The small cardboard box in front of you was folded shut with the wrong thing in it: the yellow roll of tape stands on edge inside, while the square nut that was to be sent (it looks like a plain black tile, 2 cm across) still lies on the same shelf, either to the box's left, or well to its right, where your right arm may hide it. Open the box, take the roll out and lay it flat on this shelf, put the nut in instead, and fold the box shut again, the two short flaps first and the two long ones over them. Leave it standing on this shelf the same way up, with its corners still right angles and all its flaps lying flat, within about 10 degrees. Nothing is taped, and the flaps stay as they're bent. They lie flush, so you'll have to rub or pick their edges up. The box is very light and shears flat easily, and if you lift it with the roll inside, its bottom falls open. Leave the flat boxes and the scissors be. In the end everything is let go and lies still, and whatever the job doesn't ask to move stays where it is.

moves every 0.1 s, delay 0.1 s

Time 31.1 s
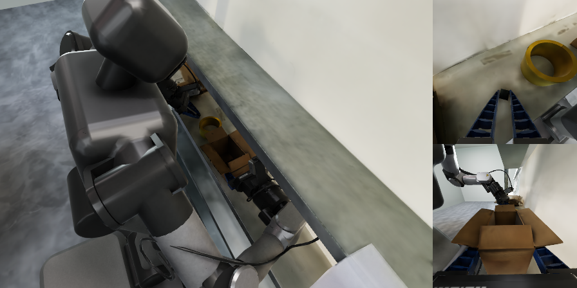C550 R512689385448514584585500553082e502657285 L478709460569572495493500400021e372647438

hold
L500495500
L500490500
L499474499503507496490
L497460498507513493490
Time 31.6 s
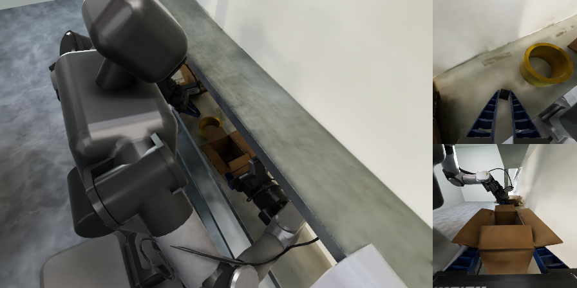C550 R512689385448514584585500553082e502657285 L478705460570571494491501400021e371646438

L501460491511519489490
L506466480513524486490
L509473474512524486490
L512476471513524485490
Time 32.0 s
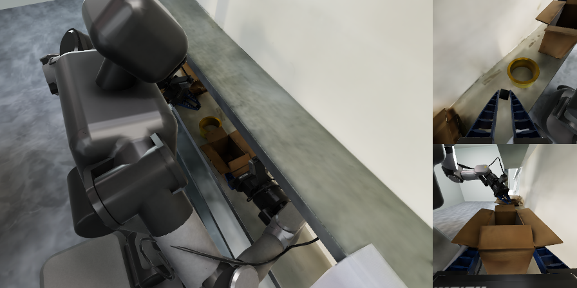C550 R512689385448514584585500553082e502657285 L480690454578560482463521409021e367640439

L513478469513525485490
L514477468512526485490
L514480469512526485490
L515482469512525485490
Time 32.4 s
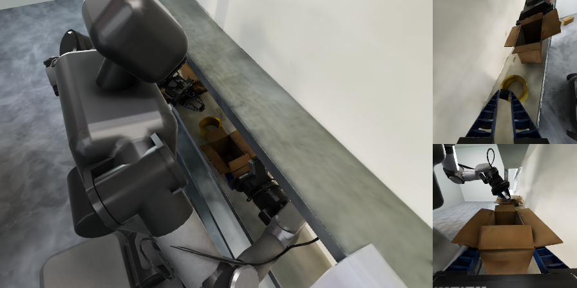C550 R512689385448514584585500553082e502657285 L485681440579548462440547435021e370642440

L515486469512525485490
L514488468513526484490
L514491468513526485490
L514492468512526485490
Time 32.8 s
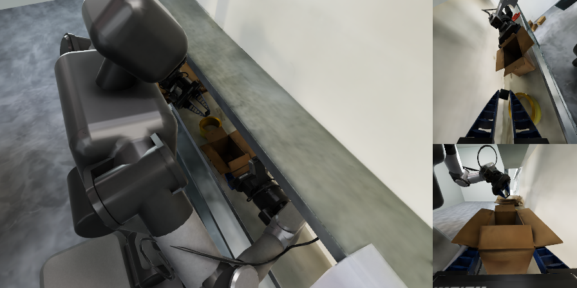C550 R512689385448514584585500553082e502657285 L490675427571541442436571472021e379648445

L514493468512525485490e535514515
L514495468513525485490
L517498467513522486490
L519500466513518488490
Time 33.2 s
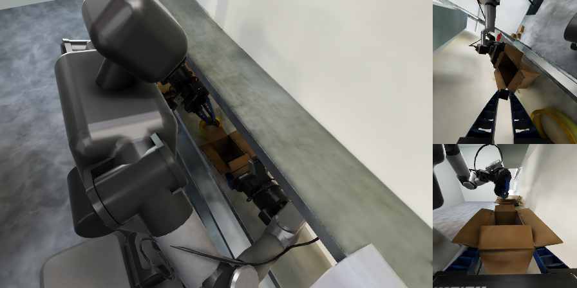C550 R512689385448514584585500553082e502657285 L495673414555540427449586509021e392653451

L521503462512513489490
L523505460512509489490
L522509461512506492490
L521510463512505495490
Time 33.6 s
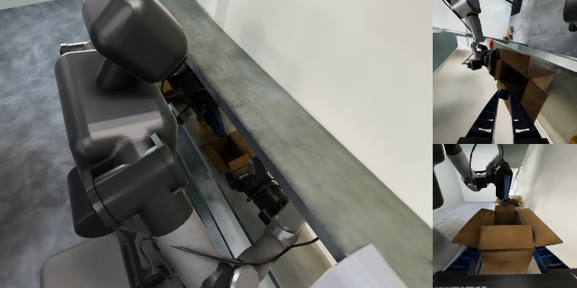C550 R512689385448514584585500553082e502657285 L504676399549547426465588532021e405658453

L518512468513504500490
L515514473513503503490
L512516478514502506490
L510518481514501508490
